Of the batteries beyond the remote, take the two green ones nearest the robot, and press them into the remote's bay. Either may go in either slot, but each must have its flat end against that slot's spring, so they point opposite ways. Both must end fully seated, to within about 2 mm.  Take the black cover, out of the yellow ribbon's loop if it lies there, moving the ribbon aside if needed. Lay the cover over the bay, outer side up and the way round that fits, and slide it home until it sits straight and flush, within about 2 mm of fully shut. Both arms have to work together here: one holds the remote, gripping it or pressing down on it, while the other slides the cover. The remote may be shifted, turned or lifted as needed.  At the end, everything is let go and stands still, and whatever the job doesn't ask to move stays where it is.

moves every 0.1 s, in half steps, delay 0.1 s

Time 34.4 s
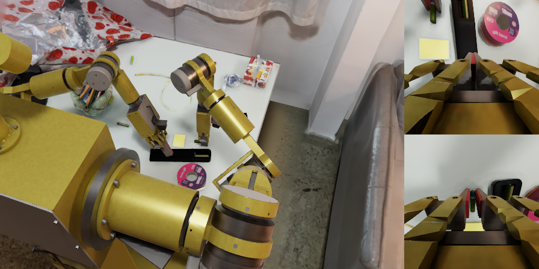C553 R501752430500600500487500401010e537691370 L472747416542587473487476404000e364691426

R500500500500500500490
R500500500500500500490
R500500500500500500492
R500500500500500500492
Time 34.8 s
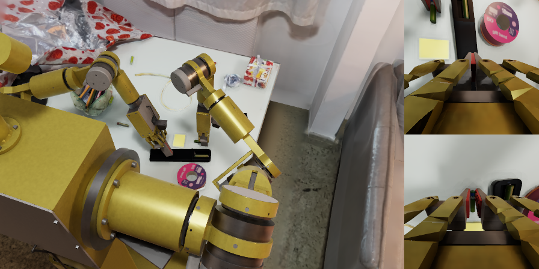C553 R501752430500600500487500401009e537691370 L472747416542587473487476404000e364691426

R500500500500500500492
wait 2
R500482500
R500464500
R495456488501498492492
R490456474500494481492
R488476477499492483492
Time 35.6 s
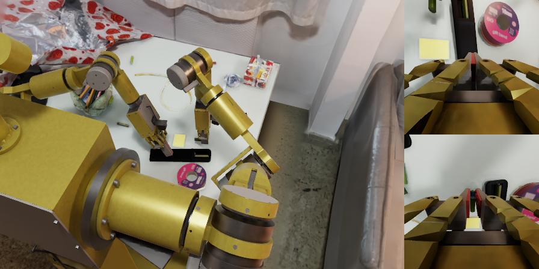C553 R501745427505600499488500401009e535690372 L472747416542587473487476404000e364691426

R490492484499494489492
R494498486501496492492
R494500487500496494492e478512497
R495500488498498493492e475512498
